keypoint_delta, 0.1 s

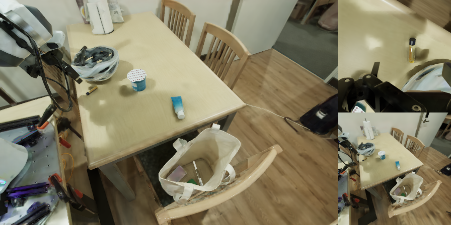R -415 472 574, 17 97 18, -79 2 61, 88. Camera 605, 0 78 63, 100 -1 0

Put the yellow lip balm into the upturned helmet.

R497500510498502505496498503
